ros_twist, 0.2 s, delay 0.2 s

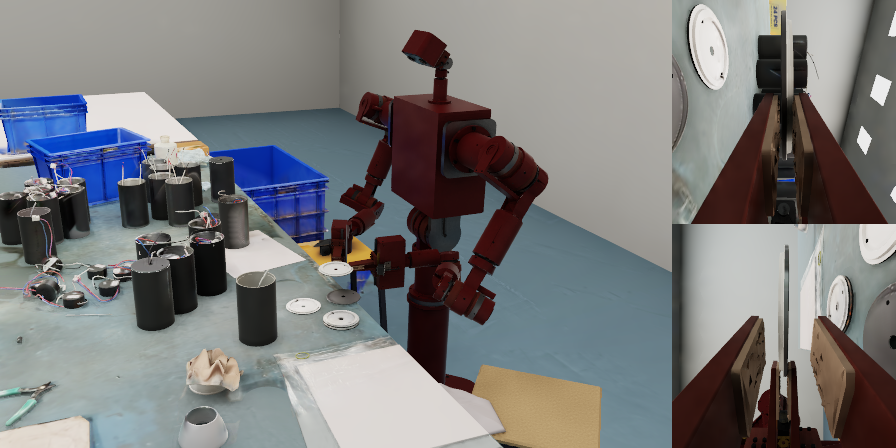R 344 82 91, 41 91 0, 0 0 -100, 20. L 316 143 92, 100 -8 0, 0 1 100, 5. Camera 948 1740 843, -32 -88 -34, -94 34 0

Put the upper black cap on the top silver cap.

right_twist: {linear: {x: 0.005, y: 0.012, z: 0.000}, angular: {x: 0.00, y: 0.00, z: 0.00}}
right_gripper: {position: 0.020}
left_twist: {linear: {x: 0.000, y: 0.000, z: 0.000}, angular: {x: 0.00, y: 0.00, z: 0.00}}
left_gripper: {position: 0.000}
